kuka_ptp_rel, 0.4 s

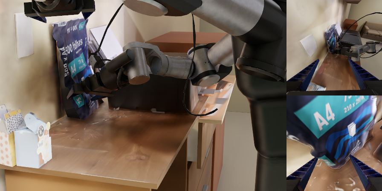R joints -52 -32 38 -91 4 79 -4, 611 -217 74, 83 -31 -47, -46 -86 -24, 103. L joints -114 74 -96 -72 -6 -53 -25, 517 67 365, 28 -89 -37, -94 -33 8, 102. Camera 26 1054 424, 26 -93 -24, -96 -27 0

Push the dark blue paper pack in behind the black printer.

R: PTP_REL {A1 1.72, A2 -3.09, A3 -1.29, A4 -1.42, A5 -1.69, A6 -1.96, A7 -0.78}
L: GRIP(103.0)
